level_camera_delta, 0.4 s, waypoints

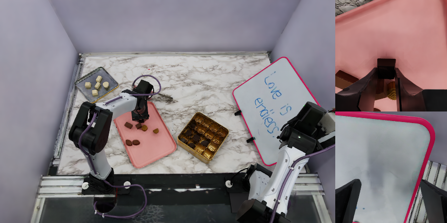R 532 734 319, 82 50 29, 33 0 -94, 88. L -131 928 490, -5 94 33, 99 1 12, 25. Camera 953, 0 87 50, 100 0 0

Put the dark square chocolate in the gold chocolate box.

R500500500 L510430493499506500488
